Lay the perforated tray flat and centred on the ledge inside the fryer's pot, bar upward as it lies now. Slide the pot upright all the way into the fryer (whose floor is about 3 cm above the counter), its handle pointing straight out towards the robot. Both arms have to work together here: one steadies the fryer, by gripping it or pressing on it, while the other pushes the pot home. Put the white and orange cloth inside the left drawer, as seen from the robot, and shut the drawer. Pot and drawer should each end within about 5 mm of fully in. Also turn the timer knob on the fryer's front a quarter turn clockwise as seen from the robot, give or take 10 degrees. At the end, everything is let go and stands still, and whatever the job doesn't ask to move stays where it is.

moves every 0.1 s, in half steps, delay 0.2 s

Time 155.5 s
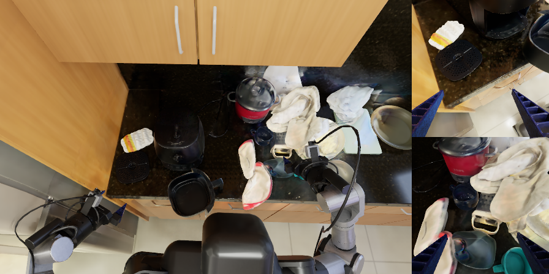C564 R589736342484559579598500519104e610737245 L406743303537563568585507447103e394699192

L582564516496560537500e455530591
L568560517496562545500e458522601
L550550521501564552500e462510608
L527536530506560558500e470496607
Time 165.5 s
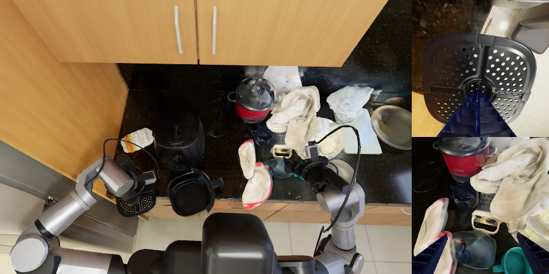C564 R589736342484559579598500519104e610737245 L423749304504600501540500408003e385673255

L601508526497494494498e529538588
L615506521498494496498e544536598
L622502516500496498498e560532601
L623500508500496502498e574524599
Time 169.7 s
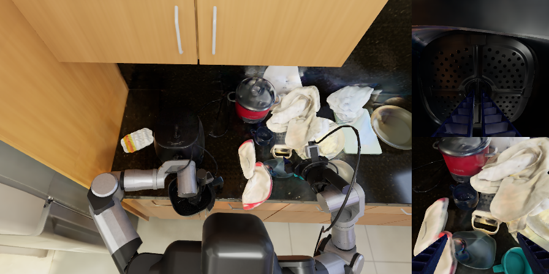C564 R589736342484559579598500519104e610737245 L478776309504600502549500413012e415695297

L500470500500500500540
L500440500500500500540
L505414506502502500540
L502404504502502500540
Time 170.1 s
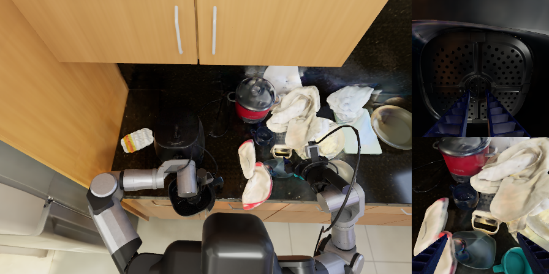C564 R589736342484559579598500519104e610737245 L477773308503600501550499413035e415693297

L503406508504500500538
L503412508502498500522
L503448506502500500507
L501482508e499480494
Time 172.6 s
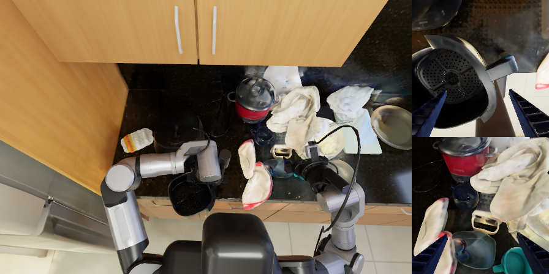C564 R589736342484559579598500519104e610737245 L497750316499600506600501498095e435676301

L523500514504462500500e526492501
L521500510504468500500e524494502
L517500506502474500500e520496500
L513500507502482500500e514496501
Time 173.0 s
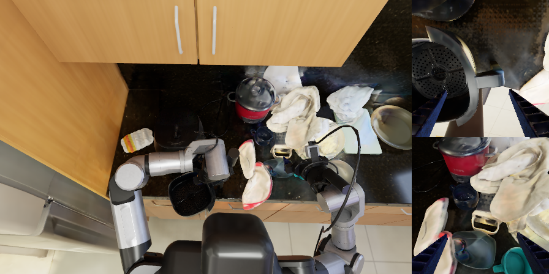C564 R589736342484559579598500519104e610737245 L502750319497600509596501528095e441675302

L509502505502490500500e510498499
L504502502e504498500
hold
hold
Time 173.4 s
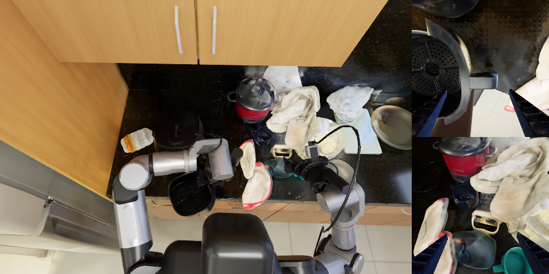C564 R589736342484559579598500519104e610737245 L504750320496599510593500538095e444674302

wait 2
L502512498
L502524498
L500530496
L500524496
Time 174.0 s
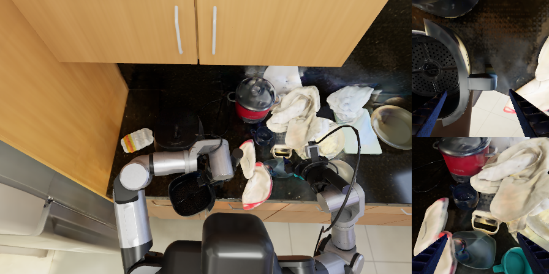C564 R589736342484559579598500519104e610737245 L505752320496599510592500539095e444674302

L500526496
L500528496
L498532496
L500530498
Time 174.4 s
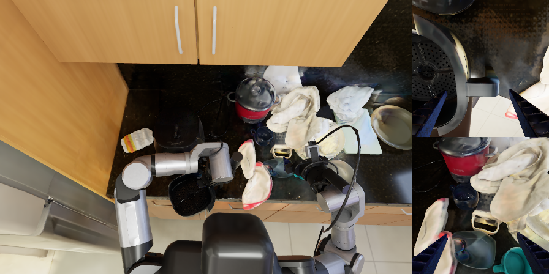C564 R589736342484559579598500519104e610737245 L505757320496599510592500539095e444677302

L500526498
L500526498
L498528498
L498528496
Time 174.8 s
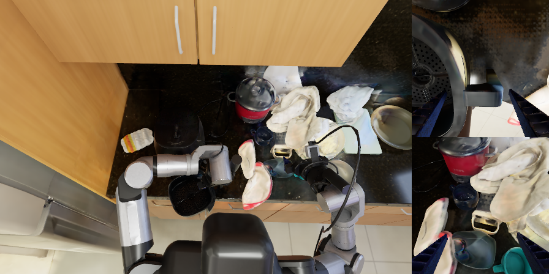C564 R589736342484559579598500519104e610737245 L505762320496599510592500539095e444680303

L500524496
L500518498
L500516498
L500518498
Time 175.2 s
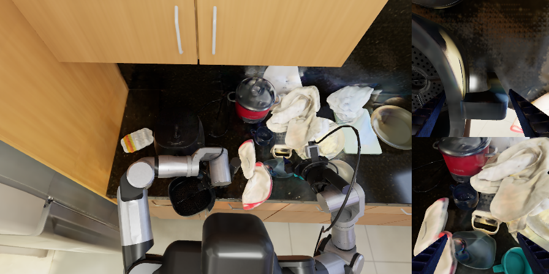C564 R589736342484559579598500519104e610737245 L505767319496599510592500539095e444682304

L500518498
L500516498
L500512498
L500506500
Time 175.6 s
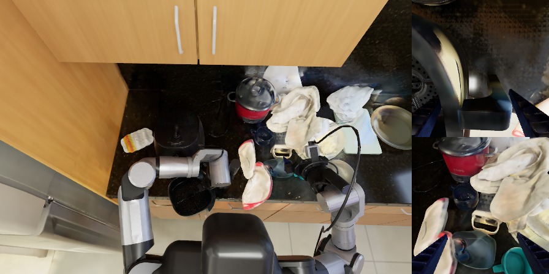C564 R589736342484559579598500519104e610737245 L505770319496599510592500538095e445684304

hold
L500502500498500500460
L500502500498500500460
L498500498500500500460
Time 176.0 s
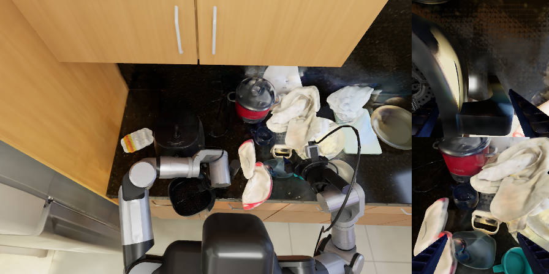C564 R589736342484559579598500519104e610737245 L505771319496599510592500538088e445684304

L498500498500500500460
L500500498500500500460
L500500500500500500460
L500488500
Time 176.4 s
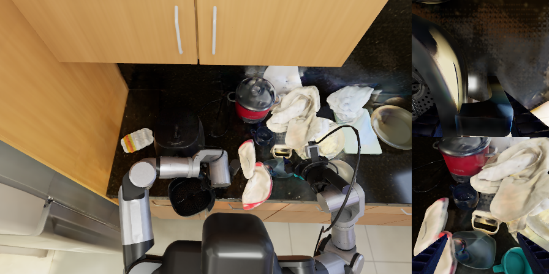C564 R589736342484559579598500519104e610737245 L505771319496599510592500538069e445684304

L500478500
L500468502
L500464502
L502476502
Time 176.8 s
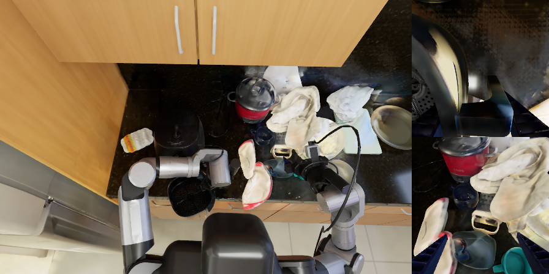C564 R589736342484559579598500519104e610737245 L505769319496600509592501539069e445683304

L502488502
L500494502
L500494502
L500494502
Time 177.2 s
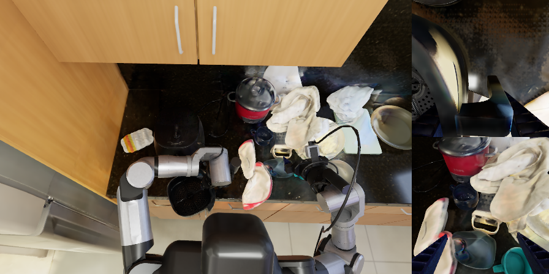C564 R589736342484559579598500519104e610737245 L505766319496599509592500539069e444682304

L500494502
hold
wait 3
R490496505500498500460 L501500490498510500490
R481490510502496500460 L500500480498522500490
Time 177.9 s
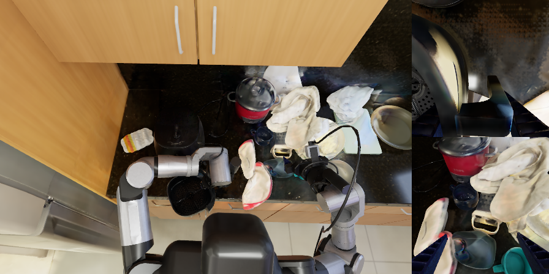C564 R589736342484559579598500519104e610737245 L505766319496599510592500538069e444681304

R481490508502496500460 L500500482498518500490
R481490508500496500460e513482505 L500500484498518500490
R477488510500496500460e515478507 L500500480498524500490
R481490510502496500460 L500500478498522500490
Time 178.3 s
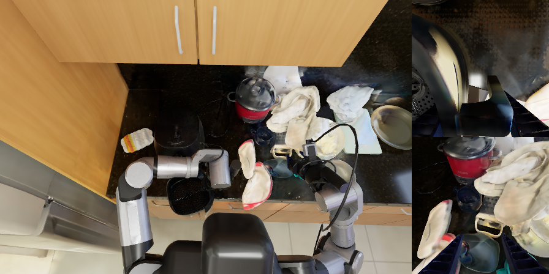C564 R585735343482558579598500522051e610736247 L505765316497600509596501527069e444681303

R479490510502494502474 L498500476498524500490
R477488512502494502491 L497500474498528500490
R481492510 L498500480498520500490
R481492510500496500500 L496500480500520500490
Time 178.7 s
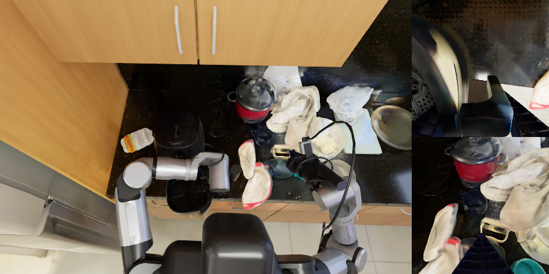C564 R581733345479558579597500525000e612733249 L504765311498600508600501508069e443681303

R479488510500494500500e507482513 L494500477500526500490
R483490508e509484507 L496500478498522500490
R483492510502496500500 L494500480500520500490
R477490512 L490500479500524500490
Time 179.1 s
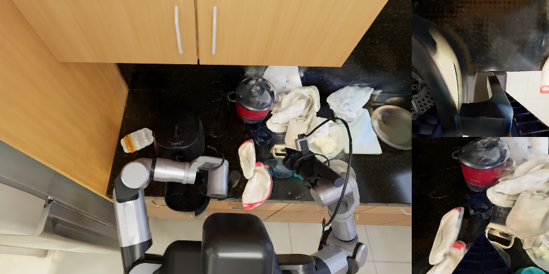C564 R577731347477557579596500528000e612731252 L503765307499600508600502491069e441680303

R481490510500496502500 L492500479500522500490
R481490510500494502500 L492500481500522498490
R479490510 L490500479500526498490
R477490510502496500500 L490502481500522500490
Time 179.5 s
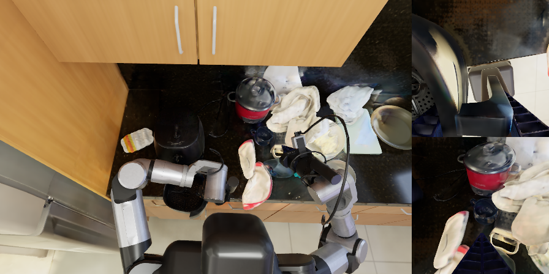C564 R573729349474556578595501531000e612730255 L501764302500600507597502475069e439680303

R479490510502494500500 L490502481500520500490
R477488512502494500500 L488500481500522500490
R475486512502494500500 L486500481500524500490
R485492508 L493500489500514498490
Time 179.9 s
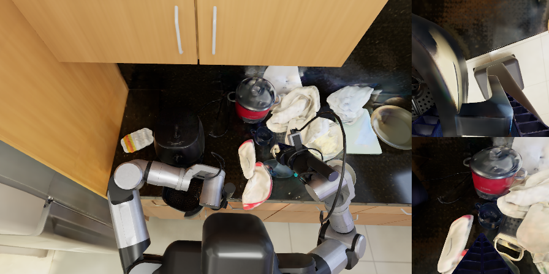C564 R569727351472556578594501534000e611729257 L499764299501600507592502461069e437680302

R485494508 L491500489500514498490
R479492510500496502500 L484500483500522500490
R477490510 L484500481500522500490
R479488510502494500500 L484500483500522498490
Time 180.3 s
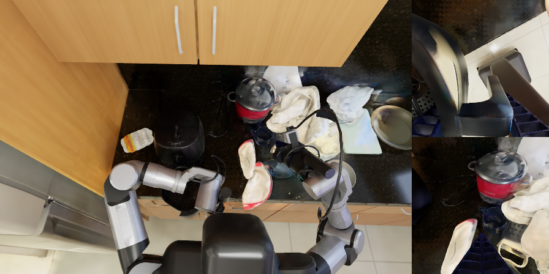C564 R565725353469555578593500537000e610727261 L496764295502600507584502447069e434679302

R477488510502494500500 L482500484500522498490
R475488512500494502500 L482500482500522500490
R473488513500494502500 L482500484500524500490
R475488512 L479500488502524498490
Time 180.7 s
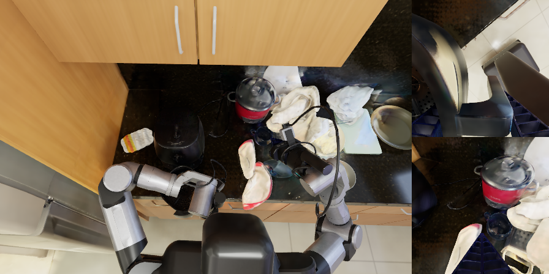C564 R560722355466554577592500540000e609726265 L492764292504600506574501433069e430679301

R475488510502494500500 L479500488502522498490
R484492506 L489502491500512500490
R484494506 L489502493500512500490
R479492510500496502500 L483500492500520500490
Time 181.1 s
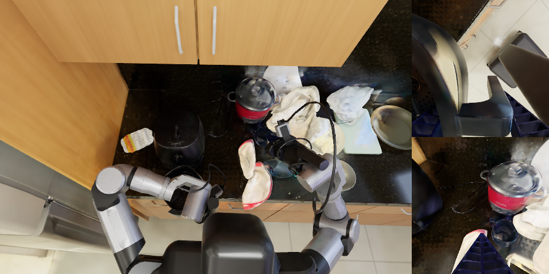C564 R556720357463553576590500543000e607724269 L488764289505600506563502422069e425679299

R475490512502494502500 L479500490500522498490
R481492508 L487500491500514498490
R480492506500496500500 L485500491498514500490
R477490510500494500500 L479500492494522503490
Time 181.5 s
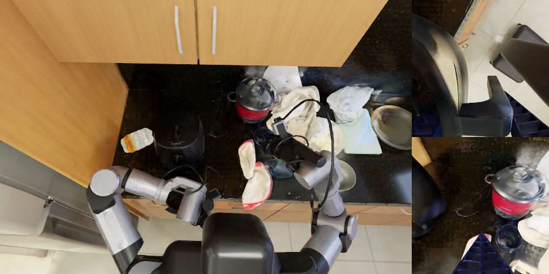C564 R552718359460552576589501546000e605723271 L484764287506600505552501415069e421678298

R475492510 L475500492494522503490
R475492509502494500500 L475500494496520500490
R475492509502494500500 L473500495494522501490
R477492506 L478502496494520501490
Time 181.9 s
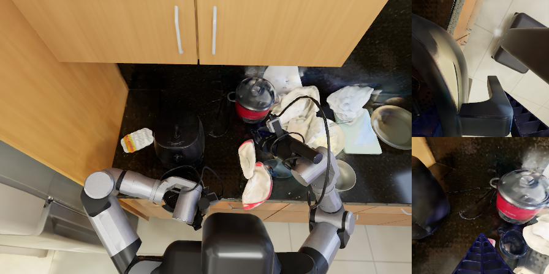C564 R547716361458552574587500549000e603722274 L480764286504600501538499408069e417679296

R475492507500496502500 L480502500496518498490
R475492509500494502500 L478500500496520498490
R473494509500494500500 L478500498496520498490
R473494507500494500500 L478500498498520498490
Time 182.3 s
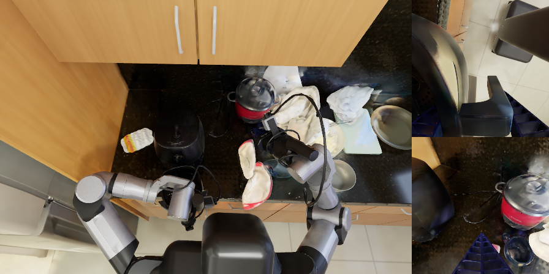C564 R543715362456551574586500551000e601721277 L475764285504600497525496403069e412679293

R473494507502494500500 L476502498498520498490
R473494507502494500500 L478502498496518496490
R473494507 L484500506500512496490
R473494507500494500500 L491500513504508496490
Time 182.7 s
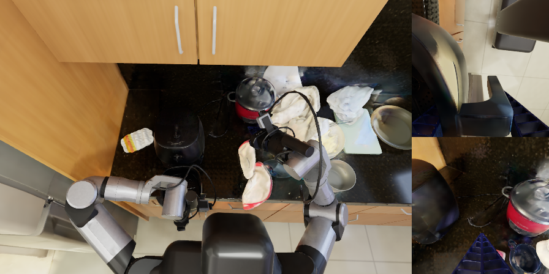C564 R537714363452551572583500555000e599720280 L470764285504600494508494401069e407679289

R470496505500494500500 L498500520508504495490
R470496505500494500500 L501500526510500497490
R478496504 L502500520506500497490
R480498504500496500500 L504500520506498497490
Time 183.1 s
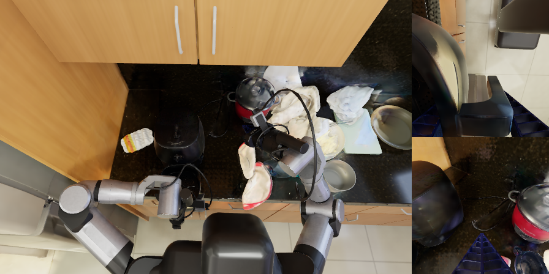C564 R531713364449551570581500559000e595719283 L467764287506600496501496400069e403679286

R474498505500494500500 L503500528508498497490
R482498504 L502500522506498497490
R482498502 L502500520
R474498503500496500500 L503502526
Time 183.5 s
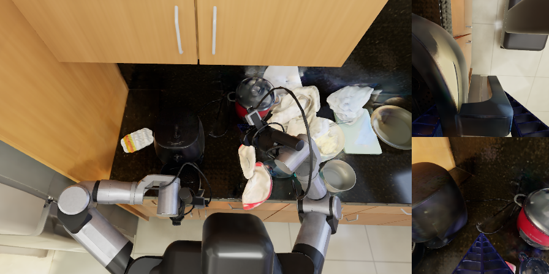C564 R527712365447550568579500561000e593718285 L467763291507600500502500400069e402679285

R470498503500494500500 L501502532
R476498502 L503502526
R476500500500494500500 L502502524
R472500503500494500500 L503502526
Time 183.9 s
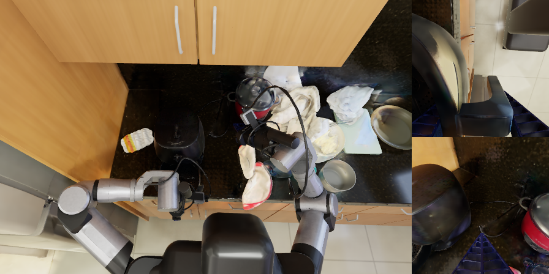C564 R522712366445550567577500563000e590718287 L467763296507600501502501400069e402679285

R470500503500494500500 L501500528
R470498503500494500500 L501500528
R470498503500494500500 L501502528
R478500502 L502502522
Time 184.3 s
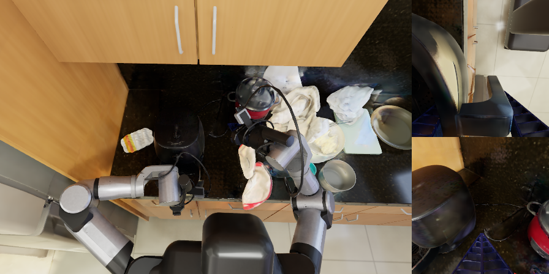C564 R517712366443550565575500566000e588717288 L467763300507600501502501400069e403679286

R478500502500496500500 L502502524
R474500503500496500500 L501504528
R470498501500494500500 L501504532502500500490
R478500502 L500504524
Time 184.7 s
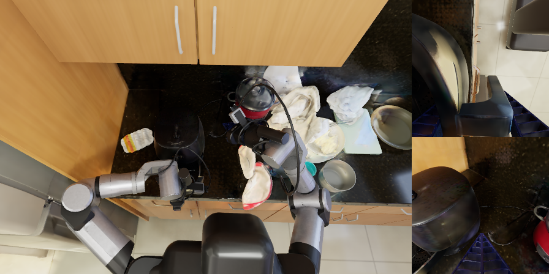C564 R511712366440550563573500569000e585717290 L467763306507600501502501400069e404680287

R478500502500496500500 L502506522504500500490
R474500503500494500500 L500510524506500499490
R474498503 L502510524506500499490
R474498501500496500500 L501506514
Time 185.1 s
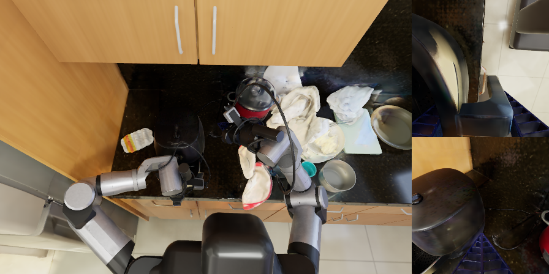C564 R506712367438550560570500571000e582716291 L466764310507600503502503400069e405681288

R470500501500494500500 L503502506
R482500502 L502502504502500498516
R494500501 L502502504502500498516
L502502502500500500513
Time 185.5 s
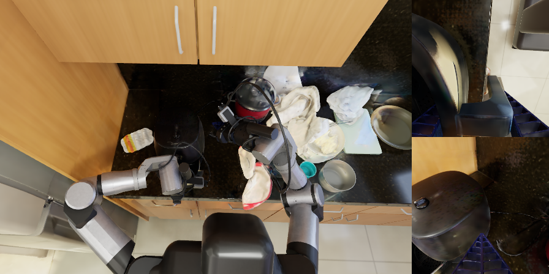C564 R501711367436550558568500574000e579715293 L466765312507600505502505400070e405681288

hold
hold
hold
hold
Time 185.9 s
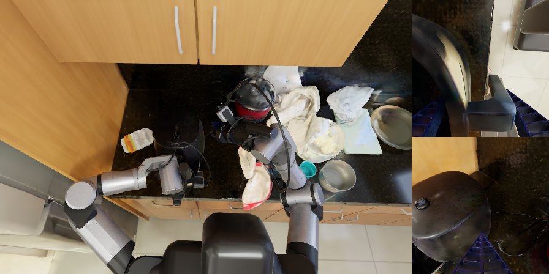C564 R501711367436550558567500574000e578715293 L467765313507600505501505400084e405681288

R494500501 L500488498
R488500501 L500476498
R486500501500498500500 L500470502
R486500501 L500470502
R486500501500498500500 L500470502
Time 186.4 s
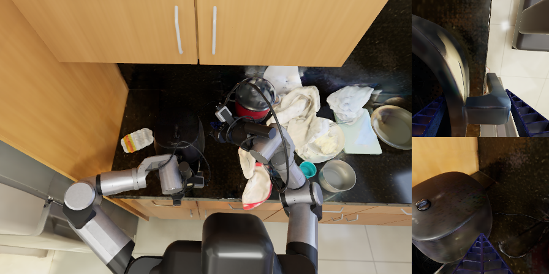C564 R500711367436550558567500574000e578715293 L467763312507600504501504400084e405680288

R488500501 L500470502
R490500501500498500500 L500470502
R488500501 L498468502
R488500501500496500500 L498468502
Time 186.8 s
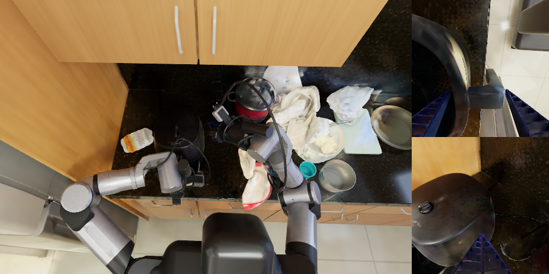C564 R497711367435550557566500575000e576714294 L467757312507600504501504400084e405678287

R488500501 L500468504
R494500501 L500480504
R486500501500498500500 L499486494504498500500
R476500502500496500500 L500486482504498504500
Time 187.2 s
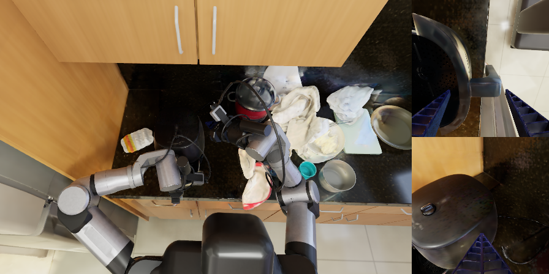C564 R495711367434550556564500577000e575714294 L467751312507600504501504400084e405675286

R476500502 L502486480
R478500504500498500500 L502492480504502504460
R477502506500498500500 L500496480504500504460
R478502504500496500500 L498496480504502504460
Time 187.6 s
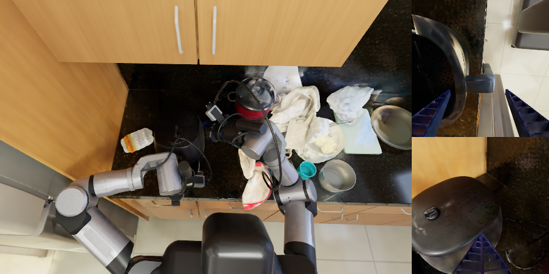C564 R490711368432550554562500578000e572713295 L467749309505600507503507400077e405673285

R480502504 L498496484504502504460
R486502503 L499498490504500502462
R488502503 L501498490504500502479
R488502505 L501498488
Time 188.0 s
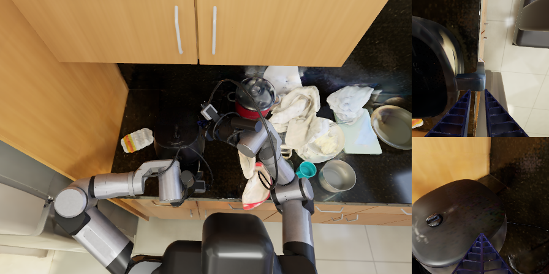C564 R486711368431550553561500579000e569712296 L466748305503600509502509400022e405672285

R486502505 L501496488502502502500
R488504505 L501496488502500504500
R490504505 L501498488
R490502505 L501500490
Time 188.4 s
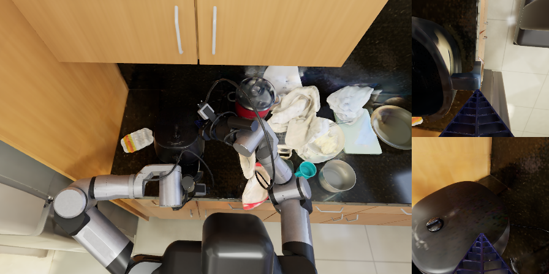C564 R483712369431550552561500579000e567712297 L467748303502599511503511401000e405671285

R490502505 L499498492502500502500
R494500503 L499498494
R496502502 L502496496
R496502502 L502494496
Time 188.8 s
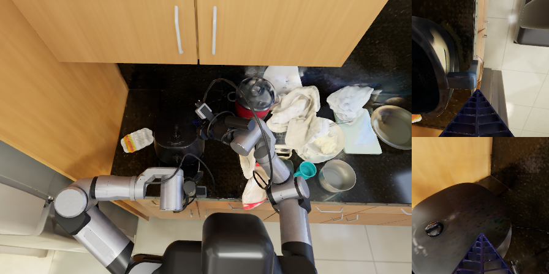C564 R481712370431550552561500579000e565711297 L466748301501599512503512401000e406671285

R494502503 L502494496
R494500505 L500494496
R494502505 L500494496502502500500
R494502503 L500494496
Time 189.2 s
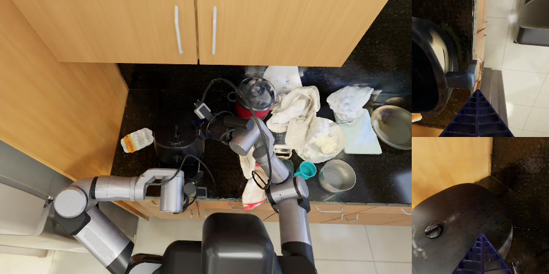C564 R480712370431550552561500579000e565711297 L467747300500599512502512401000e406670285

R492502503 L500494496
R492500503 L500494496502500502500
R494502503 L500494496
R494502503 L501494494
